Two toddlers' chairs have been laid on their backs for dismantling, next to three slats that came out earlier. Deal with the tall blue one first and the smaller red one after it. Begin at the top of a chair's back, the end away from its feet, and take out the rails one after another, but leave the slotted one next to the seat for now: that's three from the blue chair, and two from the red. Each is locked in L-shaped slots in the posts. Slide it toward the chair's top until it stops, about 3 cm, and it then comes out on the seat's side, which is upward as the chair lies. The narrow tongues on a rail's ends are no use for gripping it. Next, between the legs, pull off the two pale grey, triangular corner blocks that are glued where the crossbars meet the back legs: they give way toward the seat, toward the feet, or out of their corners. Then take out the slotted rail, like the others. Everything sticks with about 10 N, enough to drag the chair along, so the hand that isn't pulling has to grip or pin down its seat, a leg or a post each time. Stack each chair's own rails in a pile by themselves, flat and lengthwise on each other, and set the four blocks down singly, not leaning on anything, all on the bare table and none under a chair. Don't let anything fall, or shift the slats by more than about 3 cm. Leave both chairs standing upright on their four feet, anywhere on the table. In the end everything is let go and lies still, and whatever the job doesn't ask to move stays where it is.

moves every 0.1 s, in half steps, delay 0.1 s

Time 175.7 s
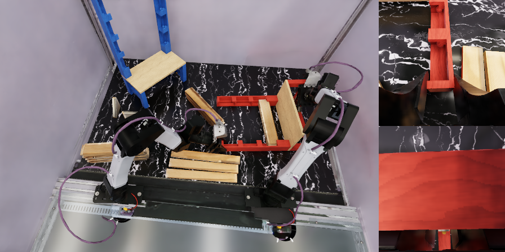C560 R630718408498574567600501501017 L540722348596530498498500400034

R500498500500500500483
R500498500500500500483
R486498505500498503490 L484508509500498503490
R471498510501496504490 L470516521500494506490
R458498513501496504490 L457518524501492507490
R448498517501494507490 L450520528500490508490
R447498515501494507490 L449520527500490508490
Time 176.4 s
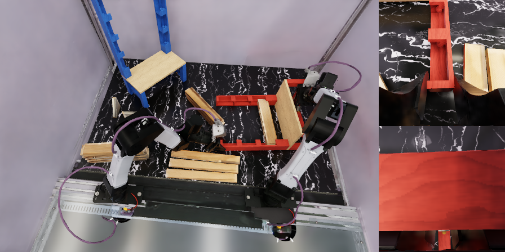C560 R629718409499574567600500501018 L538722349596529498498501400034

R448498511501496507490 L449516524500492508490
R451498508500496506490 L449516521500492508490
R454498506500498506490 L452514518500492508490
R462498502498498507490 L458514513500492508490
R470498497498498504490 L467508505500496506490
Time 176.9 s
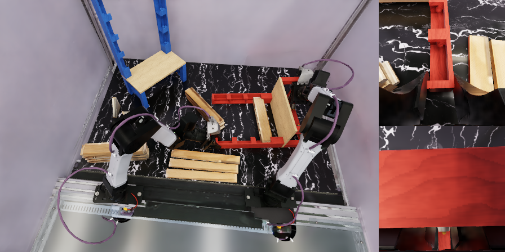C560 R623718412499573568600500502018 L533722352596529498498501400034

R478498493497500503490 L475504499500498503490
R482500492 L479500495500502503490
R485500492 L481500493
R485500492 L481500493
R486500491 L482500492
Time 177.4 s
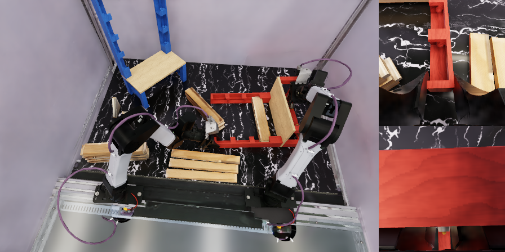C560 R622718413499573568600500502018 L532722352596529498498501400034

R486500491 L482500492
R486500491 L482500492
R486500491 L482500492
R489500491 L485500495
R496500493 L490500495
R502500493 L496500496
R503500495 L499502496
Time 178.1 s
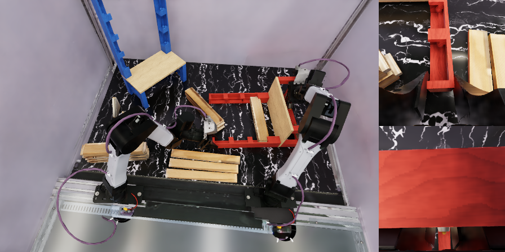C560 R620718412498573568600500503018 L530722352595530498498501400034

R503500495 L499502496
R503500495 L499502496
R503500495
R503500495 L500502497
R504500496
R504500496
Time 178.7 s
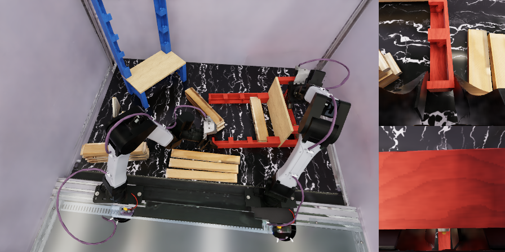C560 R620718412498574568600501503018 L530722352595530498498501400034

R504500496
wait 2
R531492502502508493490 L499506496497502500490
R561486505505514485490 L495510491496502501490
R582482508508518479490 L494514490494502502490
R609474505510524472490 L491518487491502505490
R637466504511530464490 L487524482490504506490
R663460502512536457490 L484528479488504508490
R660460505514536455490 L486528481488504508490
R655460506514536455490 L484530479487502509490
R652460509514534455490 L483532481487502509490
R648460510513534454490 L483532481485502510490
